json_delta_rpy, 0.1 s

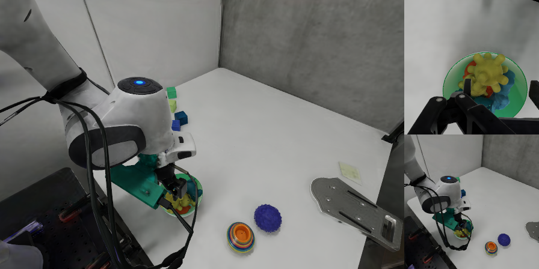R 368 -81 161, -1 0 -100, -23 97 0, 71. Camera 243 -339 650, 53 49 -69, 69 -72 1

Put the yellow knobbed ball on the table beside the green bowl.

{}
